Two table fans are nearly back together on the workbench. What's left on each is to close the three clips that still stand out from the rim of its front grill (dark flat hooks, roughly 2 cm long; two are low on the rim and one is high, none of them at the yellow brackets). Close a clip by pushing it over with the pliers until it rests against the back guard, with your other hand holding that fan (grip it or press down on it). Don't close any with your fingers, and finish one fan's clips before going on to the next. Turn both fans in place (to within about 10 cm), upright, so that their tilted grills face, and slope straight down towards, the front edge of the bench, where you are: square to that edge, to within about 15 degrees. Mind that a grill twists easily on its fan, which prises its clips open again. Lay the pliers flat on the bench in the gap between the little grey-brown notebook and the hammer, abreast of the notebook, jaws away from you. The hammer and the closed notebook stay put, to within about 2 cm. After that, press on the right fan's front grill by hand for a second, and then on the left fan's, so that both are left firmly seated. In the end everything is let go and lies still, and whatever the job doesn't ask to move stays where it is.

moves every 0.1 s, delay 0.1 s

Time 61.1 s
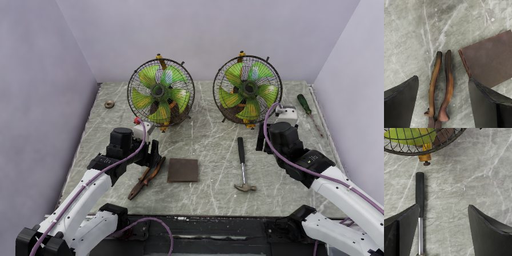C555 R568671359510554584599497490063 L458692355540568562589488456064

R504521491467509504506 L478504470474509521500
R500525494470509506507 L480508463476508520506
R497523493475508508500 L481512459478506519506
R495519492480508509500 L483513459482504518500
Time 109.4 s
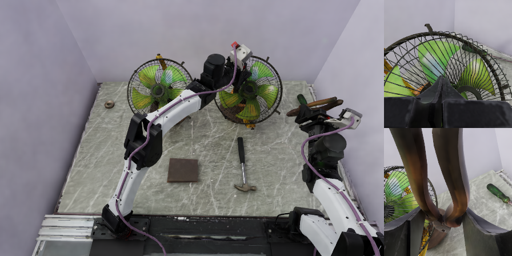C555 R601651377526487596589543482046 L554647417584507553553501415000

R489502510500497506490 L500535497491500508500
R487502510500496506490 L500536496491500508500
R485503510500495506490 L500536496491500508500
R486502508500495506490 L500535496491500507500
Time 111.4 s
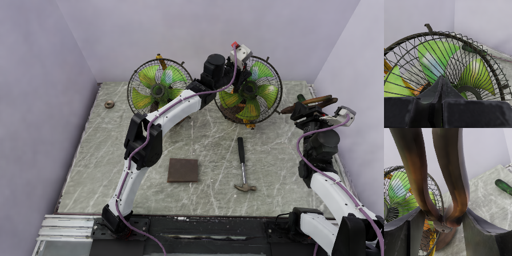C555 R598653381524489596586549484046 L554647417584507553553501415000

L500535497491500507500
L500535497491500508500
L500535496491500508500
L500535496491500507500
L500535496491500507500
L500535497491500508500
L500536496491500508500
L500535496491500508500
R501501502501501500490 L500535497491500508500
R503503505 L500535497491500508500
R503506508500502500490 L500535497491500508500
R503509510 L500535496491500508500
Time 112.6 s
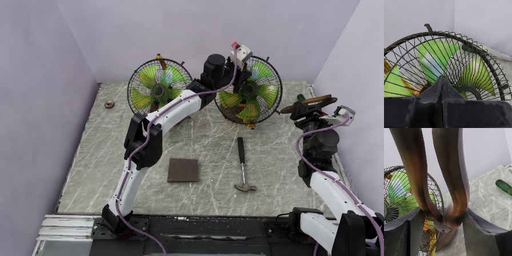C555 R598654382524489596586549484046 L554647417584507553553501415000

R501509511501502501490 L500535496491500508500
R501508511502501502490 L500535496491500508500
R501507510502501503490 L500535497491500508500
R501506509502501503490 L500535497491500508500
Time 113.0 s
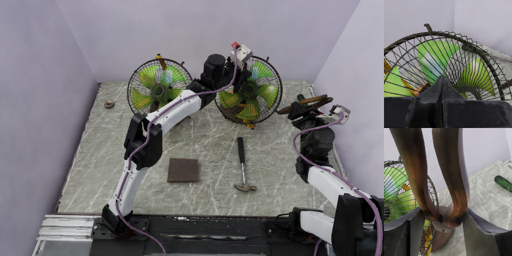C555 R598659386524491597586548483046 L554647417584507553553501415000

R500504506502501503490 L500535497491500507500
R499504505502501504490 L500535497491500507500
R498503503502501505490 L500535497491500507500
R498502503502500505490 L500535497491500508500
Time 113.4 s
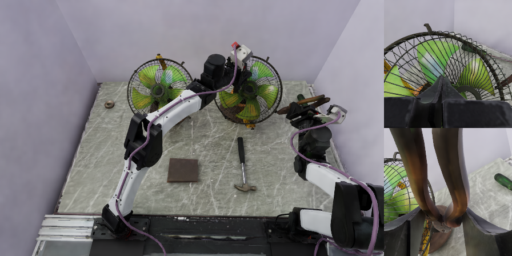C555 R599662388525492597585549482046 L554647417584507553553501415000

R498503502501500506490 L500536497491500508500
R498503502501500507490 L500535497491500508500
R497502502501499507490 L500535497491500507500
R496501501502499508490 L500535497491500507500
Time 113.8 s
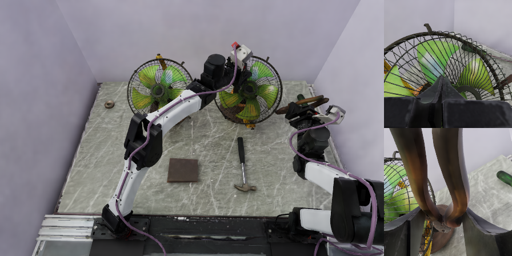C555 R598663389524493597584552483046 L554647417584507553553501415000

R496499501502499507490 L500535497491500507500
R496498500502498507490 L500535497491500508500
R496497500502498506490 L500536497491500508500
R497497499502499505490 L500535497491500508500
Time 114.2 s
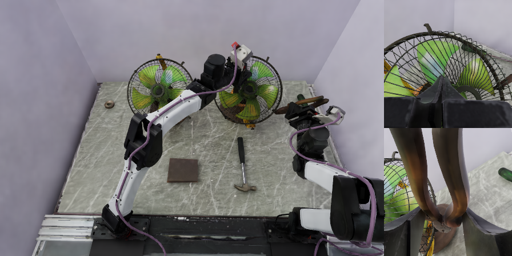C555 R598664389525494597582554483046 L554647417584507553553501415000

R497497499502499505490 L500535497491500507500
R497497499502499505490 L500535497491500507500
R497497499502499504490 L500535497491500507500
R496497499502498504490 L500535497491500508500
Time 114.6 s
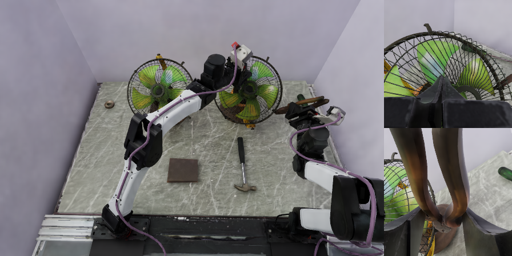C555 R598664389525494597581556482046 L554647417584507553553501415000

R496496500502498503490 L500535497491500508500
R496496500502498502490 L500535497491500508500
R495496500502498501490 L500535497491500507500
R495496500502498500490 L500535497491500507500
